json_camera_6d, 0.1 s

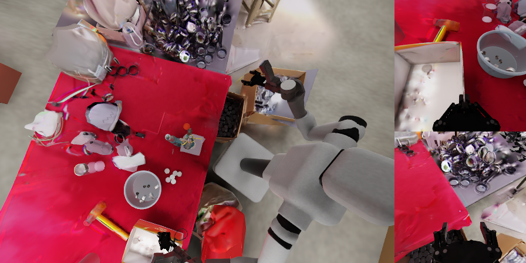R 300 -327 976, -60 -46 66, 68 -72 11, 70. L -215 578 915, -74 -21 64, 34 -94 8, 3. Camera 1119, 0 -13 -99
{"right": {"position": [0.300, -0.327, 0.976], "rotation": [-0.424, -0.511, -0.748, 0.681, -0.724, 0.108], "gripper": 0.070}, "left": {"position": [-0.215, 0.578, 0.915], "rotation": [-0.583, -0.271, -0.766, 0.337, -0.938, 0.075], "gripper": 0.003}}

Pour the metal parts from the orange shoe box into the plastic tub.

{"right": {"position": [0.300, -0.327, 0.977], "rotation": [-0.425, -0.510, -0.748, 0.681, -0.724, 0.107], "gripper": 0.070}, "left": {"position": [-0.211, 0.583, 0.943], "rotation": [-0.606, -0.318, -0.729, 0.338, -0.933, 0.126], "gripper": 0.000}}
